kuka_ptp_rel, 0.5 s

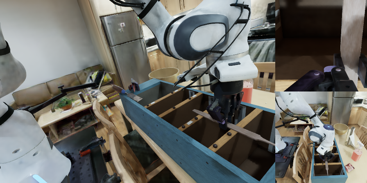R joints -24 26 -3 -121 -1 147 66, 515 -269 176, 1 -1 -100, 100 -7 1, 22. Camera 164 -440 483, 42 82 -39, 81 -53 -24

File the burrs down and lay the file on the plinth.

PTP_REL {A1 4.09, A2 -1.53, A3 0.22, A4 -3.48, A5 -0.22, A6 1.82, A7 4.39}
GRIP(0.0)
